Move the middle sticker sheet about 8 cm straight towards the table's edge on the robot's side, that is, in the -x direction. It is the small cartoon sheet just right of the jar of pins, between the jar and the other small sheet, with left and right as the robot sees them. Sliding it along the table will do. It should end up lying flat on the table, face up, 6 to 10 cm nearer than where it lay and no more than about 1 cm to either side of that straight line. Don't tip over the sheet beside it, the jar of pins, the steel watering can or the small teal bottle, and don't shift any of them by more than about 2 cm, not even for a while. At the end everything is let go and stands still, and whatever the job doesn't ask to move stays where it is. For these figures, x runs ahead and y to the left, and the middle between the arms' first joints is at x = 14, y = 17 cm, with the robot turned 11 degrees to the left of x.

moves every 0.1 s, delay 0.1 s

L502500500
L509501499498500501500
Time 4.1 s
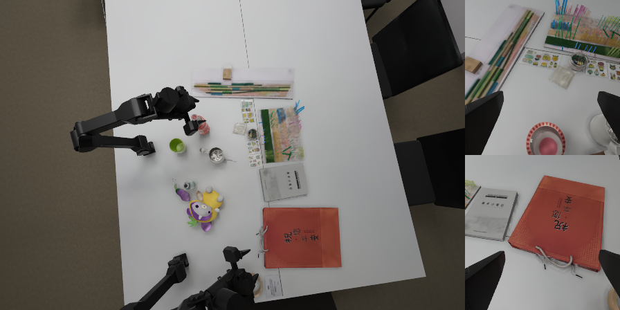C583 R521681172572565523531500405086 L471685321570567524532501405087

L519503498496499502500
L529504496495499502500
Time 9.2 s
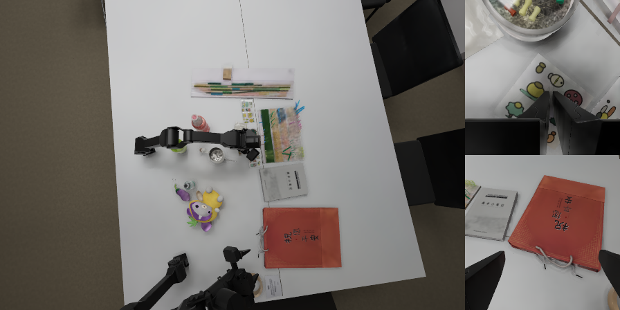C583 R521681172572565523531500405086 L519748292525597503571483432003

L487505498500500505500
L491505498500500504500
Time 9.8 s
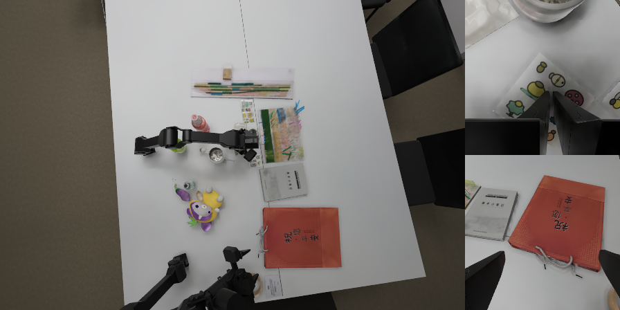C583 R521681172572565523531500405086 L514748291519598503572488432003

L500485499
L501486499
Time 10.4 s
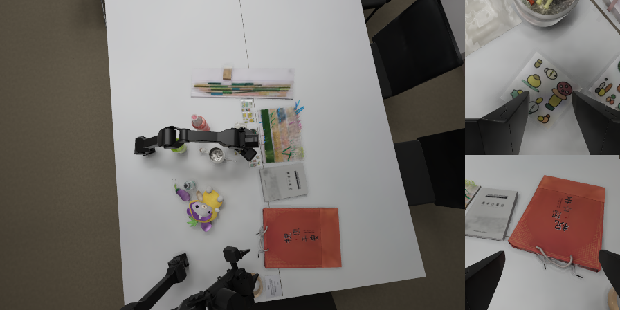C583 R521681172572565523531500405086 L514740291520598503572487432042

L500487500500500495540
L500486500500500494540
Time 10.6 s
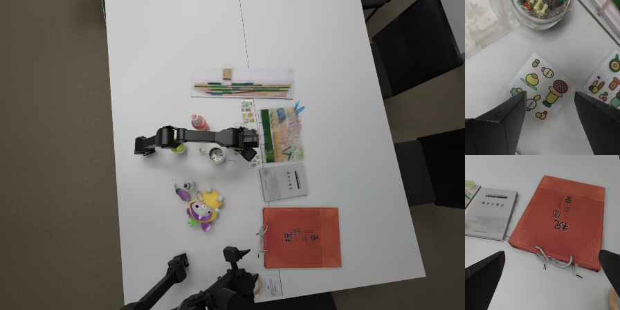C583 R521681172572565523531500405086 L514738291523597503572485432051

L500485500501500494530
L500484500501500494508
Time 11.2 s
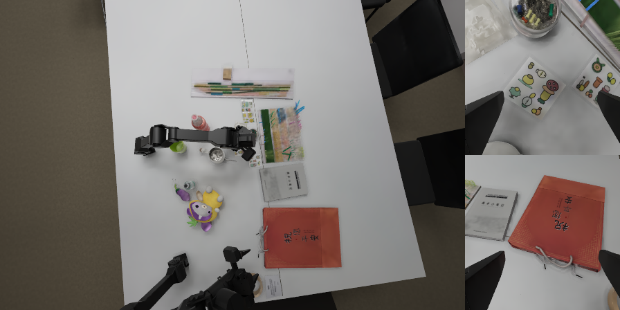C583 R521681172572565523531500405086 L514732291532595504570480431087

hold
hold
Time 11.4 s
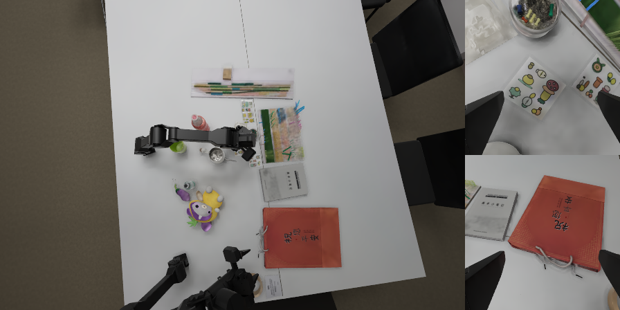C583 R521681172572565523531500405086 L514732291532595504570480431087

hold
hold
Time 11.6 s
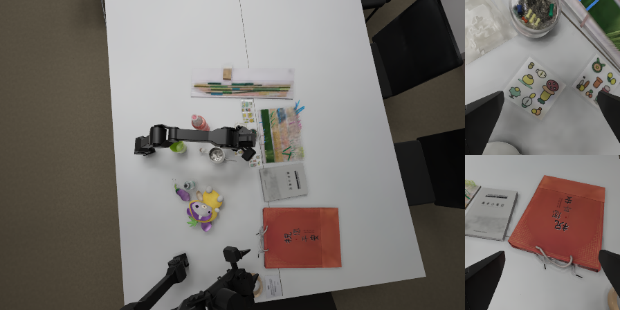C583 R521681172572565523531500405086 L514732291532595504570480431087

hold
hold
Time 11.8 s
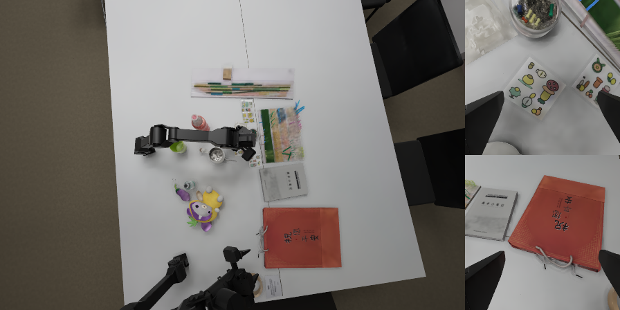C583 R521681172572565523531500405086 L514732291532595504570480431087

hold
hold
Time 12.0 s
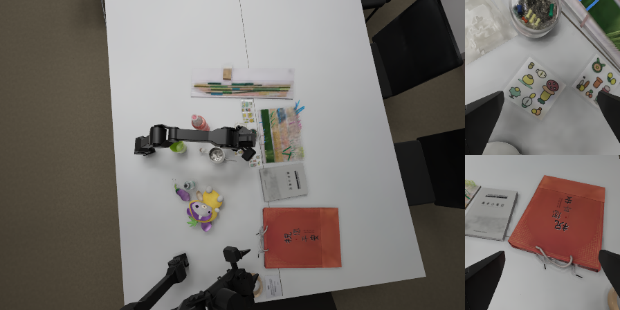C583 R521681172572565523531500405086 L514732291532595504570480431087

hold
hold
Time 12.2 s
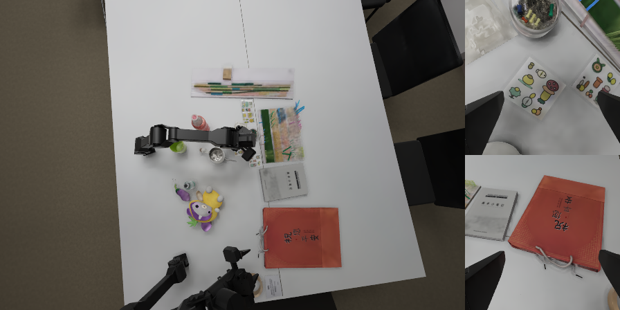C583 R521681172572565523531500405086 L514732291532595504570480431087

hold
hold
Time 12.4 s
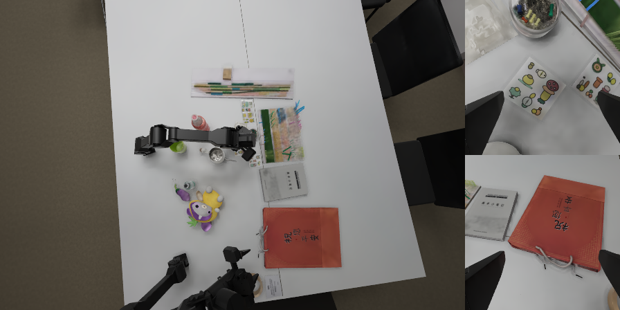C583 R521681172572565523531500405086 L514732291532595504570480431087

done
